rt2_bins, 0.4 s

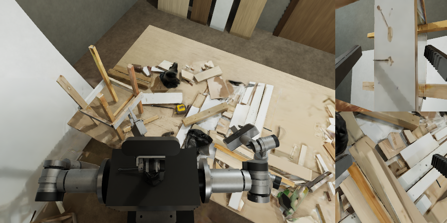R 318 -410 271, 58 -2 -81, 45 -82 35, 92. L 475 187 223, 83 46 31, 17 31 -93, 73. Camera -144 -38 1314, 49 -1 -87, -1 -100 1

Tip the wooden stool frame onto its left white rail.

0 128 128 128 128 128 128 0 155 141 138 127 128 127 54
